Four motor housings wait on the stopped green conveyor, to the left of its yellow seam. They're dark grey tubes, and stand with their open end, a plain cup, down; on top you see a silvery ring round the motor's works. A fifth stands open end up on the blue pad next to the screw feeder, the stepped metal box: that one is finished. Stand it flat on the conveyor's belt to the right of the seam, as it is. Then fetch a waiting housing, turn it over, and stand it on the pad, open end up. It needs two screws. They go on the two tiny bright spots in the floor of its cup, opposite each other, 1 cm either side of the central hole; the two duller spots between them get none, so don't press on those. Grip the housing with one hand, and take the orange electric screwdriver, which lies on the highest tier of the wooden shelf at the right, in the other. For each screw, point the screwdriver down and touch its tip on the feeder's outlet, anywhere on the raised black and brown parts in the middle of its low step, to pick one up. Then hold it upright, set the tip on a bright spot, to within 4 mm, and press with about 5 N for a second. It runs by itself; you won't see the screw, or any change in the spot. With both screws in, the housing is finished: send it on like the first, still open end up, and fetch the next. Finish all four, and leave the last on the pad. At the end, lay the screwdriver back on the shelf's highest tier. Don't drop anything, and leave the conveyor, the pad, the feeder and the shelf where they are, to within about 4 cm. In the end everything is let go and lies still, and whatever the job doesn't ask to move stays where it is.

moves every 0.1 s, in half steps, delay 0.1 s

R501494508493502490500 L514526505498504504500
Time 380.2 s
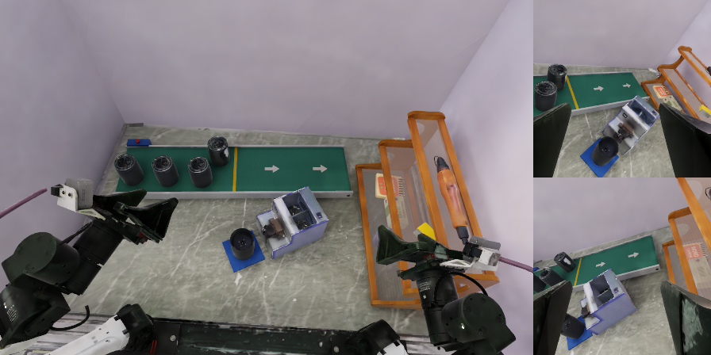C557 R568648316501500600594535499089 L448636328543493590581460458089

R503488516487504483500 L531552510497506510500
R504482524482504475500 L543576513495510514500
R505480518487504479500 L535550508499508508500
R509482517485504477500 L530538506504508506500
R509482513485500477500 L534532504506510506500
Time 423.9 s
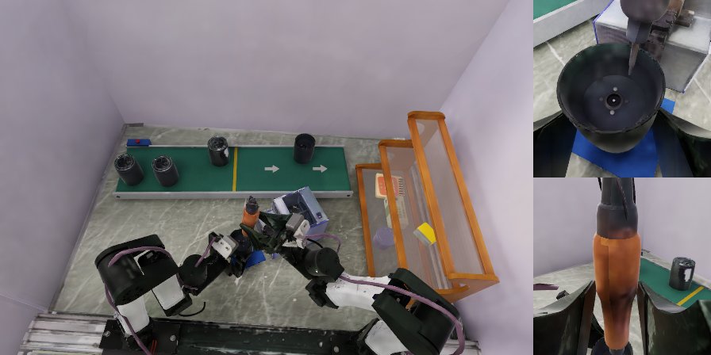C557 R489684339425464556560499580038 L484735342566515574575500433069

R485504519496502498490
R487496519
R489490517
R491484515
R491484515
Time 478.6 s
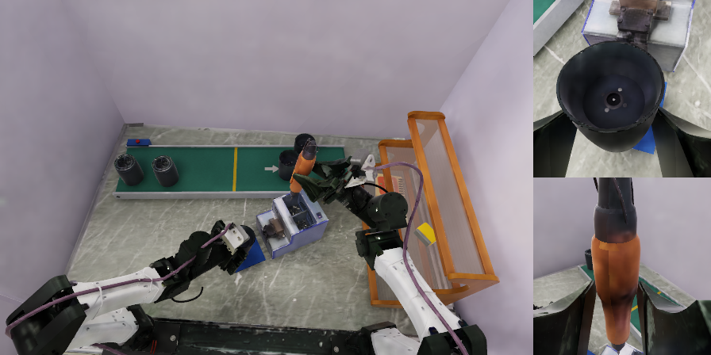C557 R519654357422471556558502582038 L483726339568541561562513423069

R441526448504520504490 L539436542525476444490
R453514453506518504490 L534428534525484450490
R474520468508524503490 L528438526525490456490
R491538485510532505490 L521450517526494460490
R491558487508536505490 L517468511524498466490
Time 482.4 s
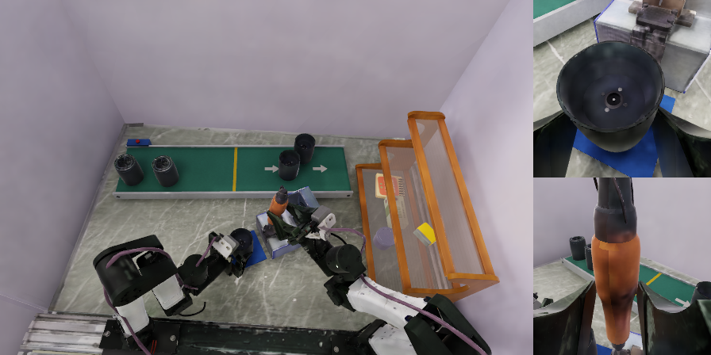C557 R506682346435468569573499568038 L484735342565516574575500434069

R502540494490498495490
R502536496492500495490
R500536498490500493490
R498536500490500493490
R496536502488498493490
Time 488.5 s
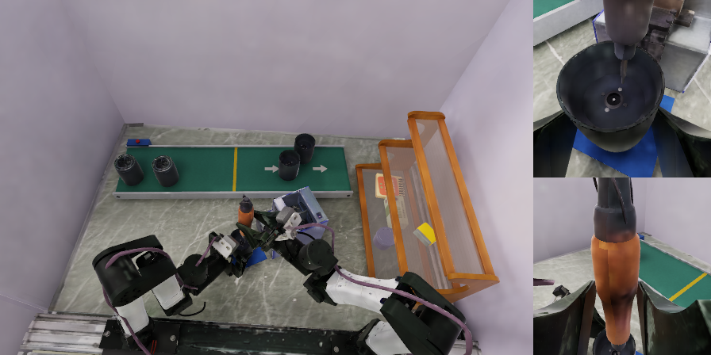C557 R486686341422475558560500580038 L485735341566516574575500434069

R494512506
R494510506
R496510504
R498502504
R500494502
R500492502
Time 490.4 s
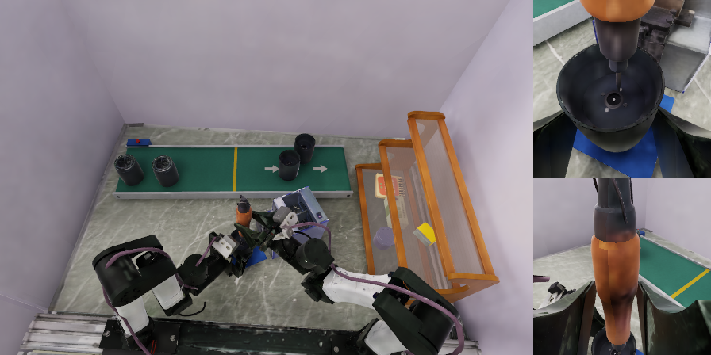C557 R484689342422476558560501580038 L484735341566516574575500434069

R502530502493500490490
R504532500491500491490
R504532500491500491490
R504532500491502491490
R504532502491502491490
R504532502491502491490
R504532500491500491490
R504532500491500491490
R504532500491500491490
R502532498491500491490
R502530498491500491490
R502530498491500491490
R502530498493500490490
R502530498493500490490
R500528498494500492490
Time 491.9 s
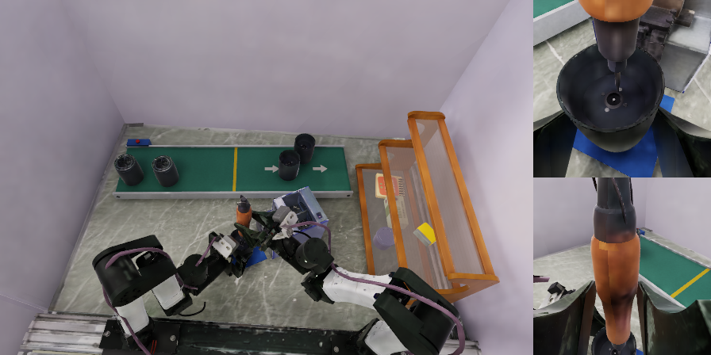C557 R484689342422477558560501580038 L484735341566516574575500434069

R502528500494500492490
R500528500494500492490
R502528500494500492490
R500528500494500492490
R500526500495500492490
R500526500496500494490
R500526500496500494490
R500526500496500494490
R498524500494500492490
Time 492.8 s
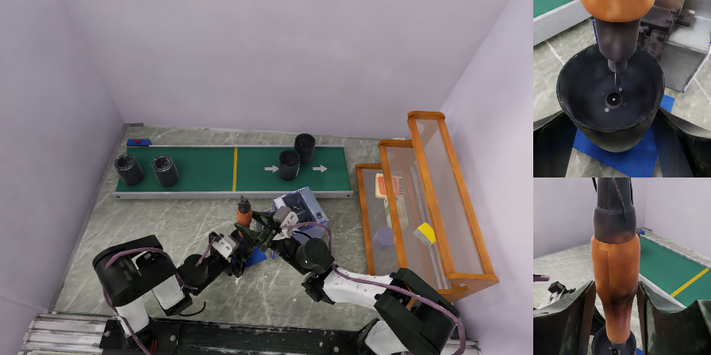C557 R485689342422477558560501580038 L484735341566516574575500434069

R498524502494500492490
R498522502496500494490
R498522502496500494490
R498522500496500494490
R498520500496500494490
R498520502496500494490
R498520502496500494490
R498520502496500494490
R498520500496500494490
R498520500496500494490
R498520500496500494490
R498520502496500494490
R498520502496500494490
R498482502502500504490
R496446504511500511490
R496446504511500511490
R496448504511500511490
R496448504511500511490
R498448502511500511490
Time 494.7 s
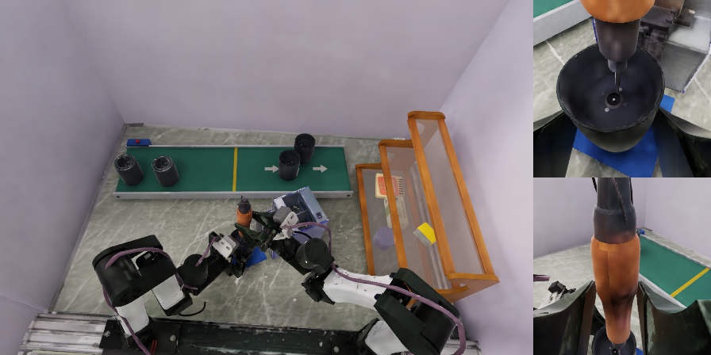C557 R485689342422477558560501580038 L484735341566516574575500434069

R498448502511500511490
R498448502511500511490
R498448502511500511490
R500452502511500511490
R502452500511500511490
R504454500511500511490
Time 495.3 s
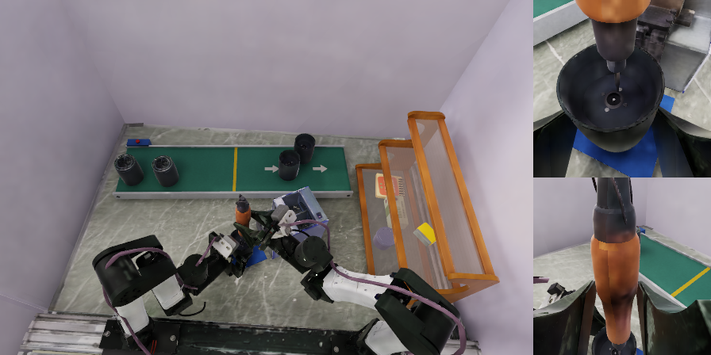C557 R484689343422479558559501580038 L485735341566516574575500434069

R504454498511500511490
R504454498511500511490
R504456498511500511490
R504456498511500511490
R504456498511500511490
R504458498511500511490
R504458498511500511490
R504460498511500511490
R513428489517500519490
R523396481522500525490
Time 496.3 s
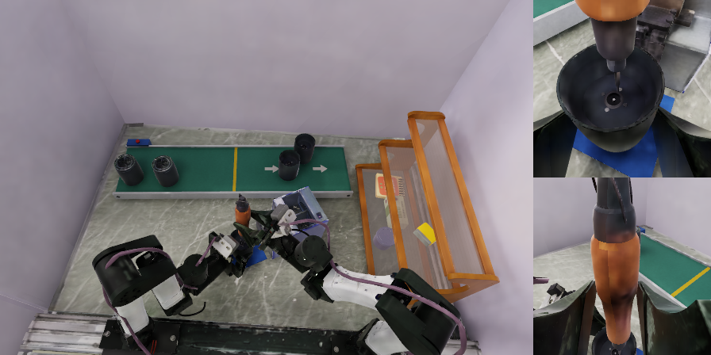C557 R484689343422479558559501580038 L485735341566516574575500434069

R534372470526500528490
R542366461528500532490
R559404476522508525490
R572450493515514515490
R585494511506520506490
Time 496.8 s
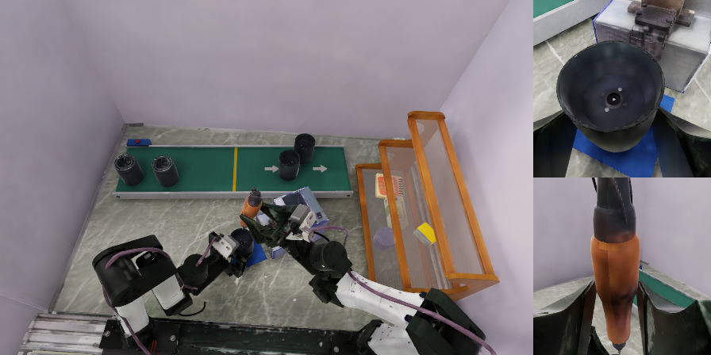C557 R491667338427458554560499580038 L485735342566516574575500434069

R589526516500524500490
R577548519494522496490
R565560520492520495490
R532582526483514489490
R504598530479508483490
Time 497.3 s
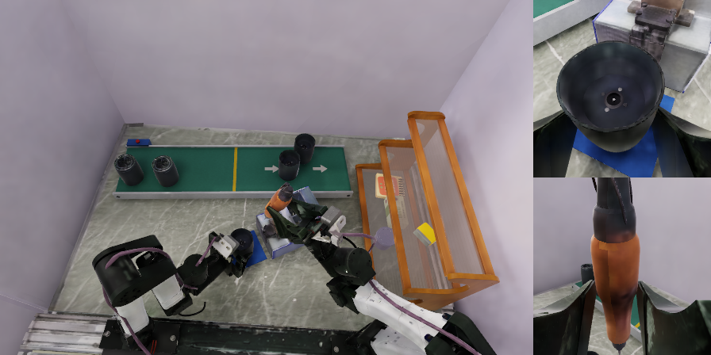C557 R507666341437455563571498570038 L485735342566516574575500434069

R484602529477502483490
R476610532475500482490
R481604523477500483490
R491590511481500485490
R498572500485500489490
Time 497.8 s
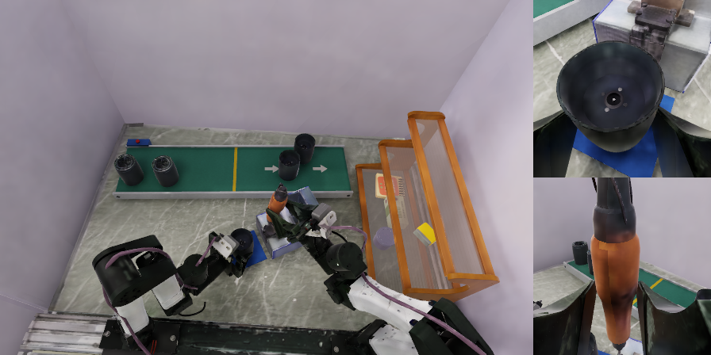C557 R505678346435466568572499569038 L485735342566516574575500434069

R502568496485500491490
R500562496487500491490
R500556498488500493490
R500548498490500493490
R500546498490500495490
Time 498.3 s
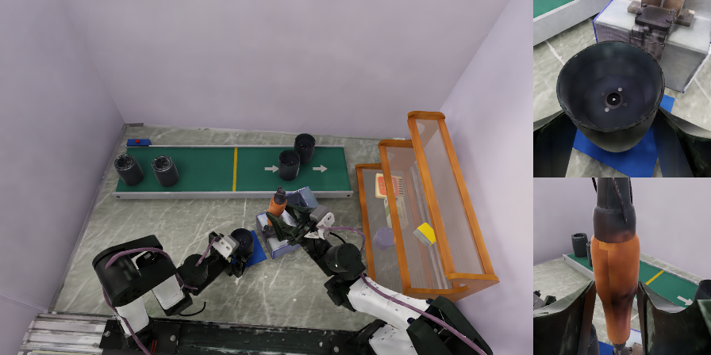C557 R505681346434469568572499569038 L485735342566516574575500434069

R502518498496502498490
R506486496504502504490
R511456489511502509490
R517428483517502515490
R494424470517494515490
R466434464515486513490
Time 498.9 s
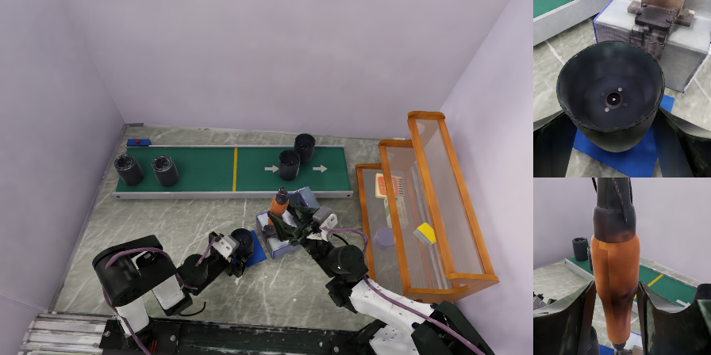C557 R507678344435465567572499569038 L485735342566516574575500434069

R432458468506478508490
R408474470502474504490
R427486483500482502490
R425496485498482500490
R423498483498482500490
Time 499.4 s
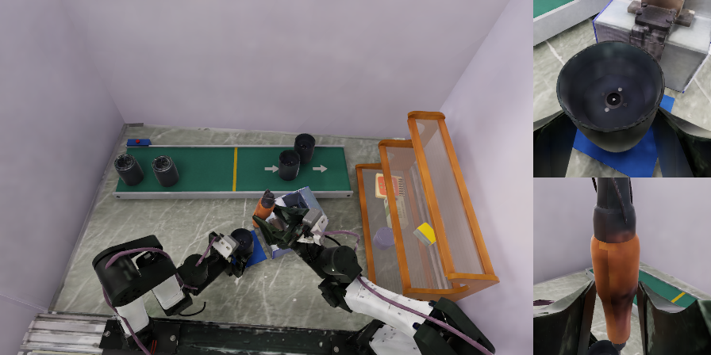C557 R496672339428462558564499577038 L485735342566516574575500434069

R433490486500484500490
R442512496496490498490
R460528507494496494490
R467538512494498492490
R469538512494498492490
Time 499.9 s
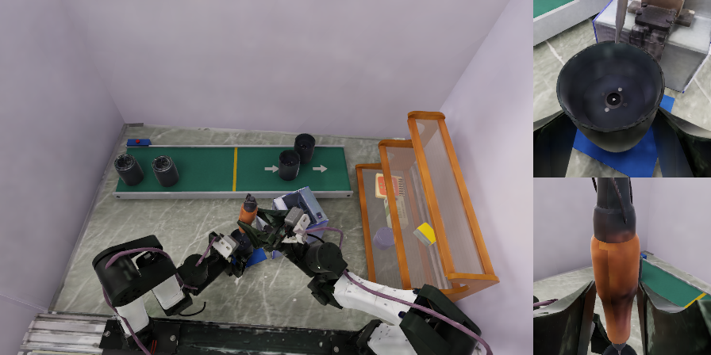C557 R487676338423467554558499582038 L485735342566516574575500434069

R473528510496498496490
R474518506496498498490
R476512506498498498490
R480500501
R480498501
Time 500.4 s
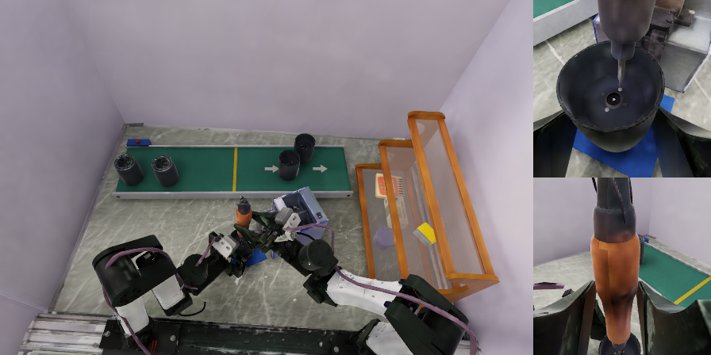C557 R485684340421474556558500582038 L485735342566516574575500434069

R480502501500498500490
R478506501
R478506501500498500490
R480500501
R482496499
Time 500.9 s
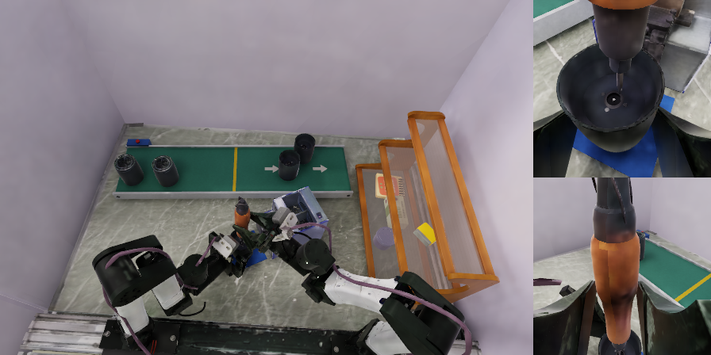C557 R483687340420476556557500582038 L485735342566516574575500434069

R484490499
R484486499
R484486499
R484486499
R488488499
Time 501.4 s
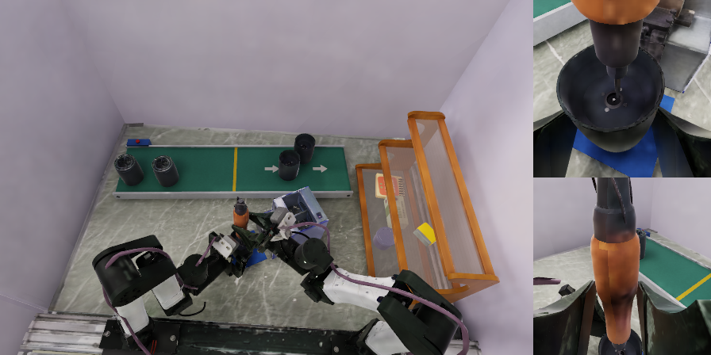C557 R482687340420477556557500582038 L485735342566516574575500434069

R496490498
R500490500
R502490502
R502492502
R502496502
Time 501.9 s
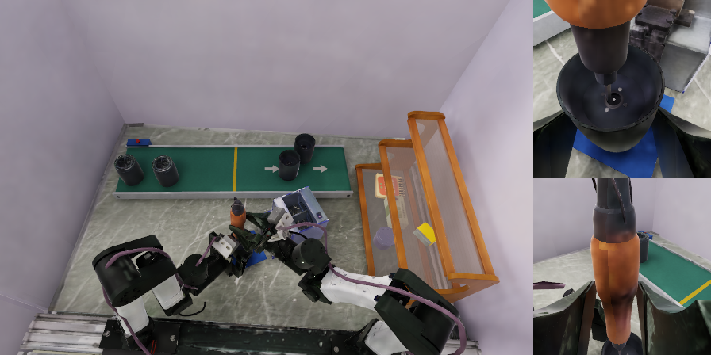C557 R481686340420476555556500583038 L485735342566516574575500434069

hold
hold
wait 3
R496508500498500498490
R494514500496498496490
R492518501496498496490
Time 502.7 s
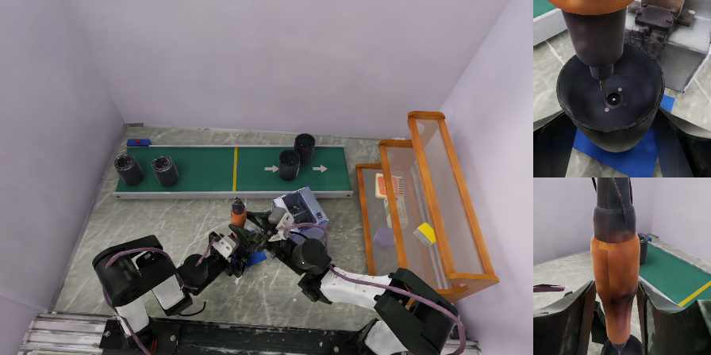C557 R481686340420475555557500582038 L485735342566516574575500434069

R492514501
R494510498
R496504498
R496500496
R496498496
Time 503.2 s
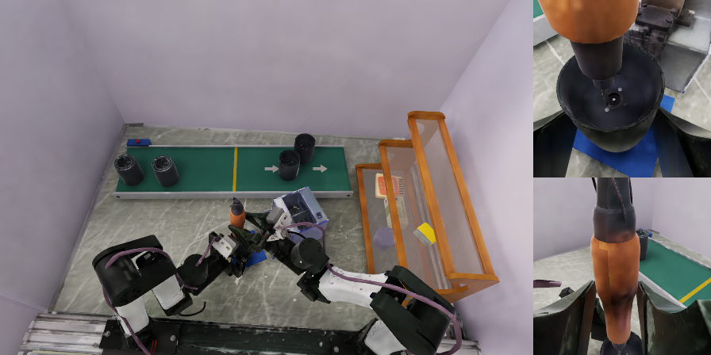C557 R481688341420477555557500582038 L485735342566516574575500434069

R498498496
R498500496
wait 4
R500502496
R500502496
R500502496
hold
hold
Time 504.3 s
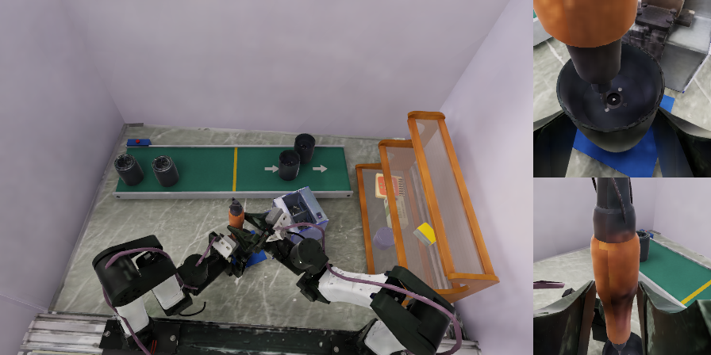C557 R480688340420476555556500583038 L485735342566516574575500434069

hold
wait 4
R500502500
R500506502498500498490
R498510502
R498514504
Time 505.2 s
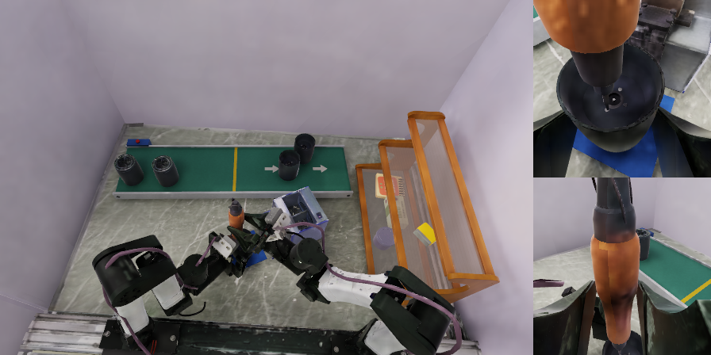C557 R480689340420477555556500583038 L485735342566516574575500434069

R496516504498500496490
R494518506
R496524504496500494490
R498530504494500492490
R500532502491500491490
R500530502494502492490
R500530504494502492490
